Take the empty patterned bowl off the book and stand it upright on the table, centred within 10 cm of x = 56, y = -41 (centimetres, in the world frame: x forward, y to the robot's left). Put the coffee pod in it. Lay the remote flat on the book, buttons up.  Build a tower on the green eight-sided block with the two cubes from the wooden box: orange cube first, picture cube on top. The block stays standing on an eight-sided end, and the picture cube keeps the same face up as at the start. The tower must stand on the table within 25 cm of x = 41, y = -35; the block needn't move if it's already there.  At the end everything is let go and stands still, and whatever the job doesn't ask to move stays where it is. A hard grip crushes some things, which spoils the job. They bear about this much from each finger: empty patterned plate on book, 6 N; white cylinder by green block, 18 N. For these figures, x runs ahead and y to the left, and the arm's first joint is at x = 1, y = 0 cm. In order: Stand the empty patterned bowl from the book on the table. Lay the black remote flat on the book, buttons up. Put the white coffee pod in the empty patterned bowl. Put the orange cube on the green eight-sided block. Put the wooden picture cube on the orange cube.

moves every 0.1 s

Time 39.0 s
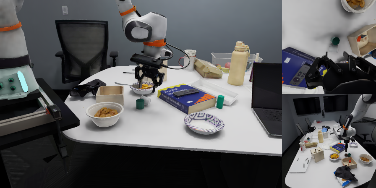C522 R505594488487599506411485544068e439441464

R500495497
R500496498
R500498500
hold
hold
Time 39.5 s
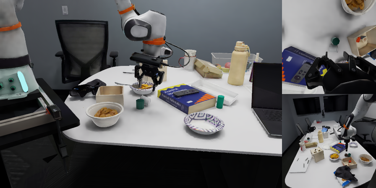C522 R505592487488599506410486542068e439440462

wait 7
R503513503500498501500
R505525506500495501500
R504538507500495500500
R504548508500496500500
R501544506
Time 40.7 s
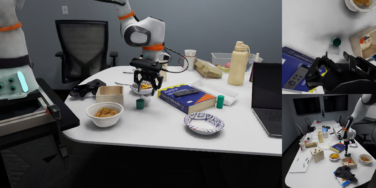C522 R504600488487599506410486540068e442444463

R499537504
R501525503
R502515502
R504508502
R504505502
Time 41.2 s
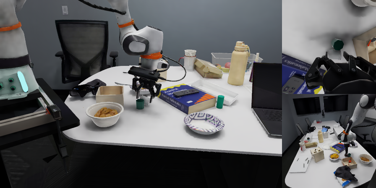C522 R502608488487599505410486540068e445450464

R504504503
R504504502
R504504502
R504504502
R503504502500498500479
R503503502500499500479
R502502501500499500482
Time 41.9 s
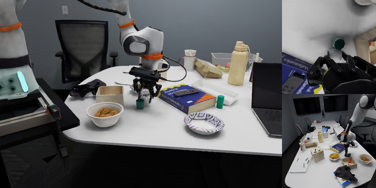C522 R503608489487599506409486539051e445450464

R501501500500500500492
hold
R499500498
R494493499
R489486499
R489473500
R489461500
R492450501
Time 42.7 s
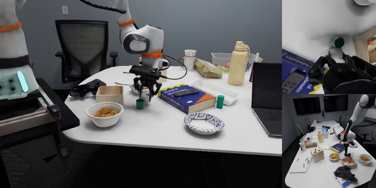C522 R504605490488599506408487538047e444448465

R493444501
R491455500
R488469499
R485482498
R485490498499502502500
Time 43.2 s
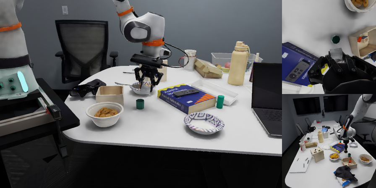C522 R505594490489599506408487537047e439441463

R488493499
R493494500
R497495501
R500496501
R502498501
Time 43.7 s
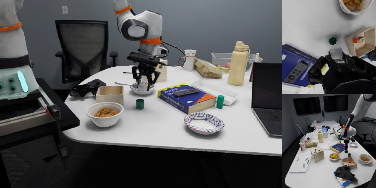C522 R501592490487599505409486539047e437439463

R502500500
R502502500
R502502500
R502502500
R502502500
R502502500
R502502500
R502502500
R502502500
R511502491501503500500
R521503482501506500500
R531503472501509501500
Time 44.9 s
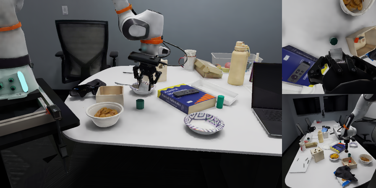C522 R504592487488599505410487541047e438439462

R537504467501511501500
R540505466501512501500
R540506468501512500500
R539506470501512500500
R539506471501512500500
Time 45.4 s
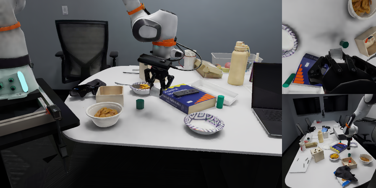C522 R517592473489599507417487554047e442443457

R539506472501512501500
R540506471501513501500
R541507470501513501500
R542507470501513500500
R542508470501512500500
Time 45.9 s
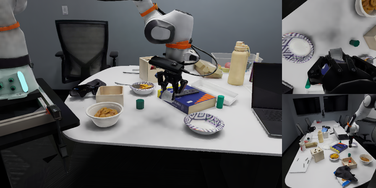C522 R529592460490599508426487566047e447450452

R542508470501512500500
R542508470502512500500
R543508470502512500500
R543508471502512500500
R544508471501512500500
